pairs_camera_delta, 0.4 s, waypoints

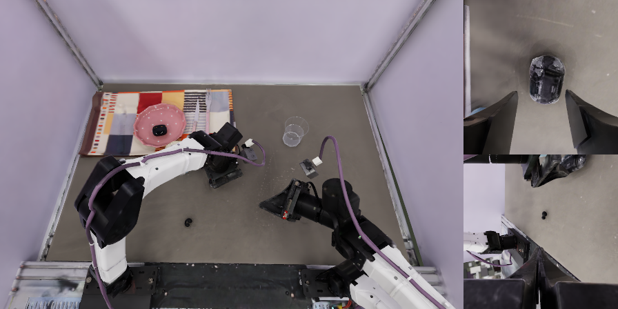R 88 130 644, -77 -25 59, 53 29 80, 0. L -50 73 816, 19 31 93, 40 84 -37, 59. Camera 801, 0 -45 -89

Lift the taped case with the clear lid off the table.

R: position x=+0 y=+0 z=+0 | L: position x=-2 y=+13 z=+14 rotation rx=-1.5 ry=-1.4 rz=+0.7 grip=-1
